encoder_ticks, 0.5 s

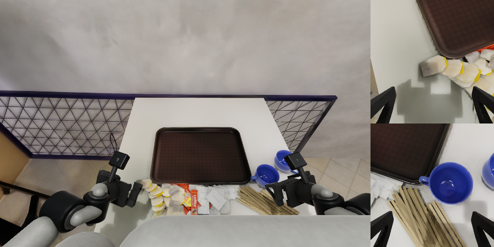R joints 60 65 40 -149 55 39 1, 345 -252 136, 63 23 -75, 34 -94 -1, 89. L joints 59 69 40 -150 57 37 4, 346 246 137, 62 -23 -75, -35 -94 0, 89. Torso joints 707. Base. Camera 65 60 703, 70 0 -72, 0 -100 0
2726,2791,2506,348,2672,2487,2056,89,2725,2831,2498,347,2697,2471,2090,89,707,0,0,2048

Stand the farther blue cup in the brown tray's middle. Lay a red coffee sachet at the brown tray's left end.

2708,2851,2532,384,2654,2494,1975,86,2672,2908,2428,347,2700,2489,2094,89,707,0,0,2048
